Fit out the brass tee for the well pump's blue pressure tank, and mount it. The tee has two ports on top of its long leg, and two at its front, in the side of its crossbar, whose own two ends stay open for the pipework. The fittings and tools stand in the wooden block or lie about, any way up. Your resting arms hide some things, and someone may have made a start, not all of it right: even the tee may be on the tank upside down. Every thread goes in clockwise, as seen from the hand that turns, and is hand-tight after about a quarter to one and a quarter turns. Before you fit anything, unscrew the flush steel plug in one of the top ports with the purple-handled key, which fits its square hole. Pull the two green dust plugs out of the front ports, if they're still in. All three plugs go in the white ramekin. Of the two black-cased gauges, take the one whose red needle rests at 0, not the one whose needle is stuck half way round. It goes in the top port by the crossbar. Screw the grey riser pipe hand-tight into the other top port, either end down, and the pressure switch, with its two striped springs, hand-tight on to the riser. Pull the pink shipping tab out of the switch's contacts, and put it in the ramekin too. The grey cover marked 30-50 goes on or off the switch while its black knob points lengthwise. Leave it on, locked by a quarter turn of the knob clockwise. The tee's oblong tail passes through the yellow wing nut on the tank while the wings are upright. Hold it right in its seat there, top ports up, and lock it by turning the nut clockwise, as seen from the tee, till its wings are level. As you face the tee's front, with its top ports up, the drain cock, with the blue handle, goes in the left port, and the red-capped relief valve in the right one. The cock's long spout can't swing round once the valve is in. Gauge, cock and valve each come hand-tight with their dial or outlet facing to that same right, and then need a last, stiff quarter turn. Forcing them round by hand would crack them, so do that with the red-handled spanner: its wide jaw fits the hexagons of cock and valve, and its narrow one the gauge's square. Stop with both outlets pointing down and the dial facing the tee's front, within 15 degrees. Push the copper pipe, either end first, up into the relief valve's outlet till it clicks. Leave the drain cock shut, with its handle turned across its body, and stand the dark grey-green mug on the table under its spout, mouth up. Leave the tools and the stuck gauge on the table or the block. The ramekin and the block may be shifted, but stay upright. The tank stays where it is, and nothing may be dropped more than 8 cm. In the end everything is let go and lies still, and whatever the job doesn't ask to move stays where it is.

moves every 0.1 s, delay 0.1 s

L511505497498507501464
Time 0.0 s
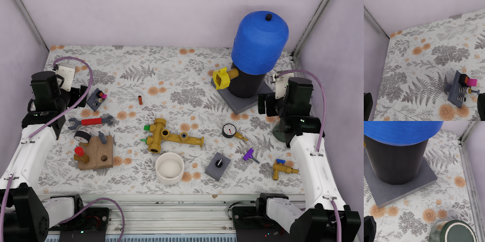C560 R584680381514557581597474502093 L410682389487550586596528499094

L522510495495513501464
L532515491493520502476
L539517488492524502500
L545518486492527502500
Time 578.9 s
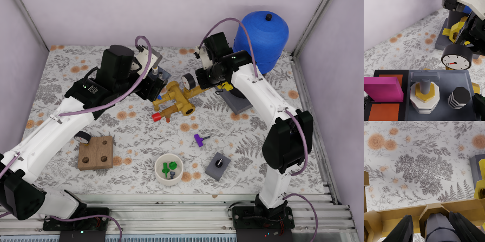C560 R524689401477585547589499545031 L484659383551553568578505438080

R497489493503466501500
R497489491502466501500
R496488491502465501500
R496488492501466501500
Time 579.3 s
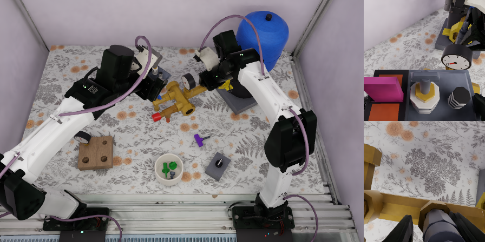C560 R525689400465585539573499568031 L484659383551553568578505438080

R495491493501466501500
R496494491499466501500
R497495489499467501500
R497493491499468502500
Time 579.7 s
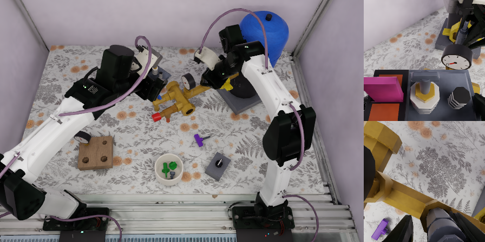C560 R525688400456585528551498586031 L484659383551553568578505438080

R497492493500470503500
R496490498501475504500
R497490502502480504500
R498491500501487504500
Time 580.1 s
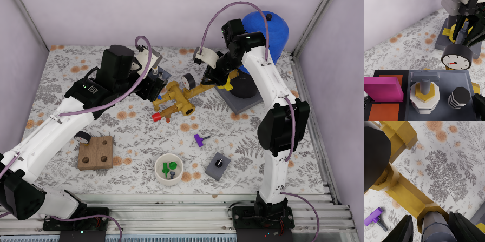C560 R524687401450585518528496596031 L484659383551553568578505438080

R498492497500491503500
R499493494499495503500
R499493495499497503500
R498493497499498504468
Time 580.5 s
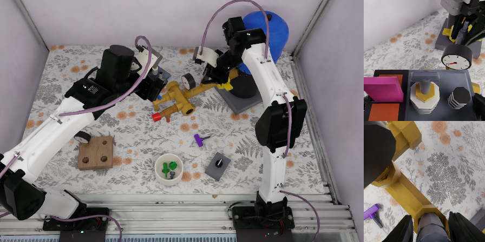C560 R524687402449585515521495598031 L484659383551553568578505438080

R498493497499498504468
R499493499499498503479
R499493498499499503479
R499493499500499503479
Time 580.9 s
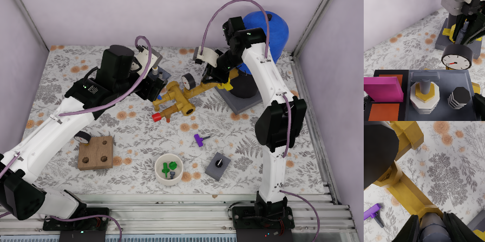C560 R524687401448585513519496598021 L484659383551553568578505438080

R498494504502502503490
R498495509503505503490
R497494511503511503490
R497494513504518503490
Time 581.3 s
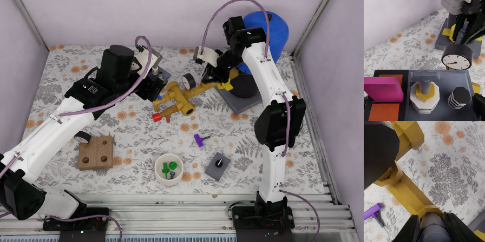C560 R524687401448584513519497598021 L484659383551553568578505438080

R498494512503525503490
R499495510503530503490
R502495511502535501490
R503496510501537500490
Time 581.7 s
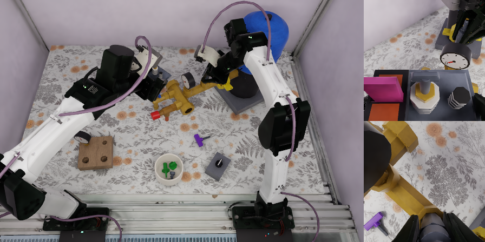C560 R524687402447583520533499594021 L484659383551553568578505438080

R505496509501539499490
R506496508501540499490
R507497506501540499490
R508497505501540499490
